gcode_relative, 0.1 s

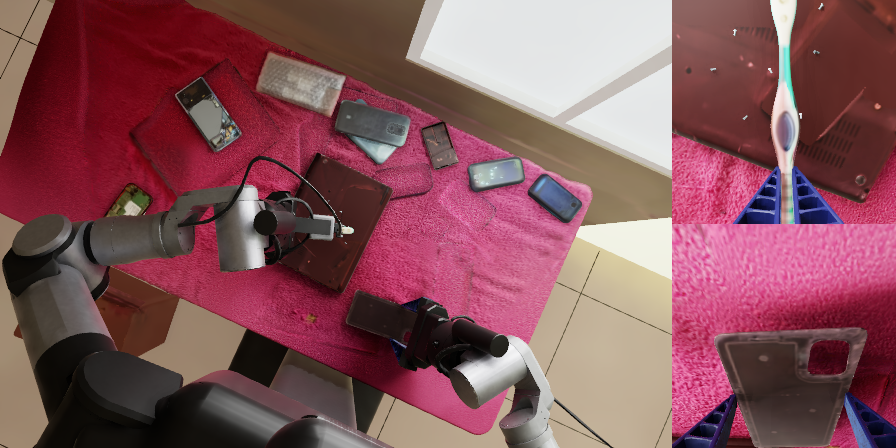R 189 -117 33, -5 35 -94, -100 -9 2, 72. L 280 165 77, 13 -19 -97, -94 -34 -6, 9. Camera 276 60 1075, 4 3 -100, 42 -91 -1

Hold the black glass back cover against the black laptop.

T1 G91 G1 X-8.8 Y13.6 Z-0.1 A-0.4 B0.2 C-1.2 S59.5
T2 G91 G1 X0.0 Y0.0 Z0.0 A0.0 B0.0 C0.0 S0.0
